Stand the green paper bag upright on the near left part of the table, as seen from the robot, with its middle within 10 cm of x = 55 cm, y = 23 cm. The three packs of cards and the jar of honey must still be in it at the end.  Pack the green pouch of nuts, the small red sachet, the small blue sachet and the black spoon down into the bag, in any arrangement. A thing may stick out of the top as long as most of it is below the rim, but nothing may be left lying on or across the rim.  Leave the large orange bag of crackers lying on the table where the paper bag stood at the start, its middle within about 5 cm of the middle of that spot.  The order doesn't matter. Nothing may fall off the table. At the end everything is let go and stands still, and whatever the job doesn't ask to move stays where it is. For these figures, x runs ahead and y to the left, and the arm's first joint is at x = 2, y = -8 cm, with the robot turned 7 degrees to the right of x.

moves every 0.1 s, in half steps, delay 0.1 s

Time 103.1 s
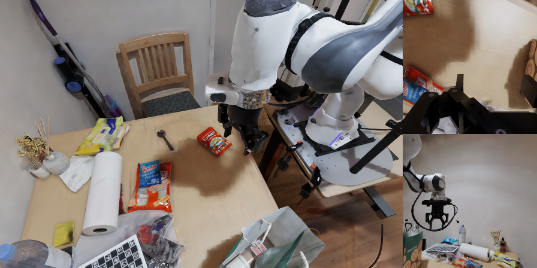C550 R525615337500600501561501421071e626515392

R462548559496492499500
R468542544497492498500
R466546547497492498500
R462550549497490498500
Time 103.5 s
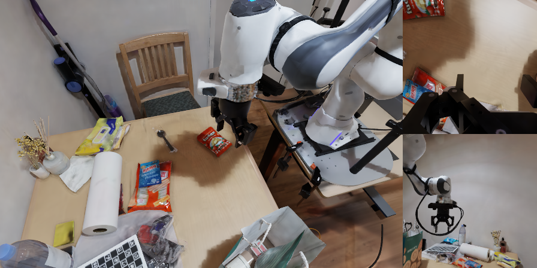C550 R520620347500600500562501422071e625515393

R457556558497490498500
R466548547500490497500
R468554548500492497500
R468560551500490497500
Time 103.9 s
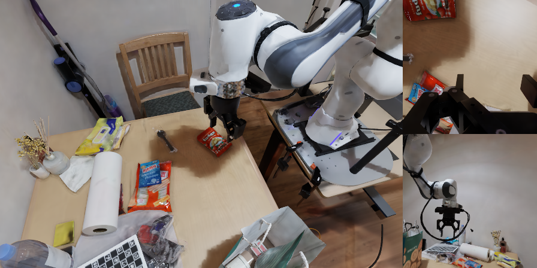C550 R516625355500600500563500422071e621516393

R466568560498490499500
R473556548501490498500
R478562548501490498500
R480568548501490498500
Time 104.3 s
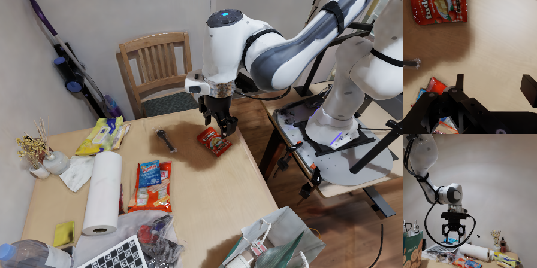C550 R513632363500600500564500423071e617517394

R480578555500490500500
R483566545498490499500
R487572546500490497500
R491576544500490497500
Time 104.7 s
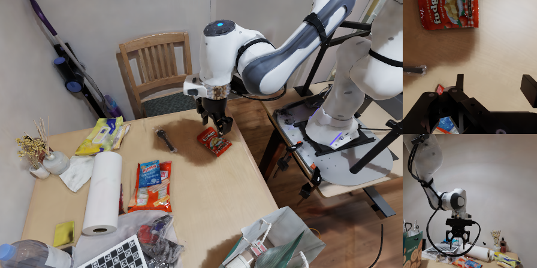C550 R511641371500600500565500424071e613518394

R495584549500490500500
R495570539500492500500
R499574540501492498500
R501578541500490497500
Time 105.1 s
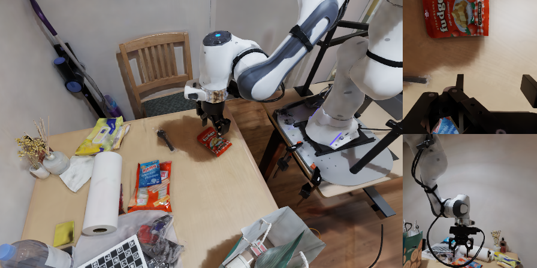C550 R511651378500600500566500425071e607519395

R503588545500490497500
R502576537498490499500
R501580538500492500500
R502582540500490500500
